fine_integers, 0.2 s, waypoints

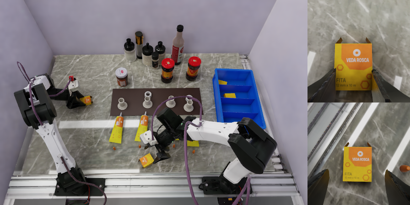R 115 14 70, -43 74 -51, 86 50 1, 67. L 418 354 24, 24 -84 -49, -96 -28 1, 42. Camera -181 1 957, 53 -1 -85, -1 -100 0
11480,1365,7013,-10784,-18852,-6212,6665,41787,35399,2404,18367,-13643,10549,4177

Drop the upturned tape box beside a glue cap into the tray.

11523,2617,4011,-10594,-18872,-6569,6770,41784,35318,4960,18383,-13675,10501,0
